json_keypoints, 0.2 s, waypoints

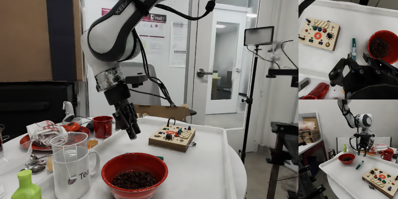R 608 -3 97, -42 -9 -90, -23 97 1, 45. Camera 348 474 310, 40 -90 -18, -91 -41 2
{"arm": {"points": [658.5, 7.6, 205.6, 615.8, -35.1, 96.9, 601.0, 28.5, 97.3]}}

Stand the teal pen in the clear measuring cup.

{"arm": {"points": [664.4, 6.8, 198.1, 622.5, -36.7, 89.5, 607.4, 26.6, 89.4]}}
